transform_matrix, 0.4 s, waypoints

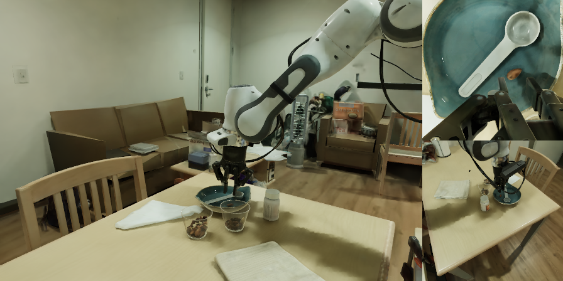R 657 -32 71, 10 -5 -99, -97 -21 -9, 28. Camera 216 754 459, 54 -81 -24, -83 -56 2
matrix: 0.207 -0.973 0.099 0.657 -0.976 -0.212 -0.046 -0.032 0.066 -0.087 -0.994 0.071; gripper: 0.028

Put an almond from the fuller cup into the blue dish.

matrix: 0.204 -0.976 0.082 0.651 -0.977 -0.208 -0.042 -0.030 0.058 -0.071 -0.996 0.152
